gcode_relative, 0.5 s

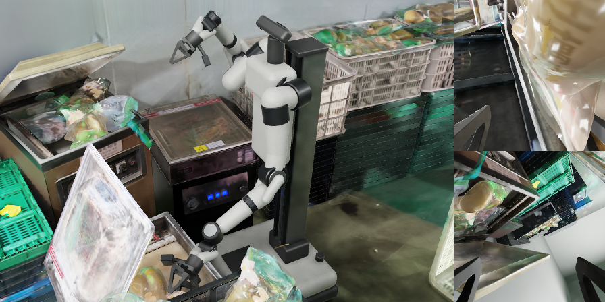R 320 -257 1144, 79 2 -61, 30 86 41, 89. L 587 380 657, 80 50 -33, -28 -18 -94, 78. Base. Camera 893 1385 1916, -36 -74 -56, -90 44 0

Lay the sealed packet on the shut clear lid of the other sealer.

T2 G91 G1 X-6.3 Y-7.3 Z-21.0 A-0.6 B1.3 C-0.2 S19.8
